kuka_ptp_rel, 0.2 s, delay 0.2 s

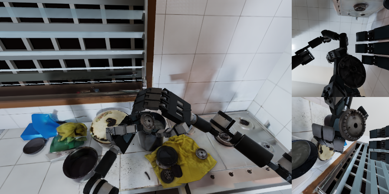R joints 144 -50 -143 -74 4 -51 50, 448 -16 371, 24 60 -77, -59 -54 -60, 103, tips -112 -46 142, -151 -162 135, -126 -183 134, -100 -202 126. L joints -71 -106 -84 98 -153 -11 -110, 440 -1 361, -37 -83 41, 67 -55 -50, 59, tips -108 56 138, -131 139 134, -93 143 136, -69 161 129. Torso joints 137. Base. Camera 39 2 823, 79 0 -61, 1 -100 1

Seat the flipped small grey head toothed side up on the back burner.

R: PTP_REL {A1 -0.17, A2 -0.01, A3 0.19, A4 -0.25, A5 -0.16, A6 0.52, A7 -0.13}
R: GRIP(60.7)
R: SET_thumb({thumb_x -0.4, thumb_y -2.0, thumb_z -1.1})
R: SET_index({index_x -1.8, index_y -1.9, index_z -1.7})
R: SET_middle({middle_x -1.6, middle_y -2.2, middle_z 1.1})
R: SET_ring({ring_x -1.3, ring_y -2.1, ring_z 1.9})
L: PTP_REL {A1 0.00, A2 0.00, A3 -0.01, A4 0.00, A5 0.00, A6 0.00, A7 -0.09}
L: GRIP(57.5)
L: SET_thumb({thumb_x 1.0, thumb_y 0.6, thumb_z -0.3})
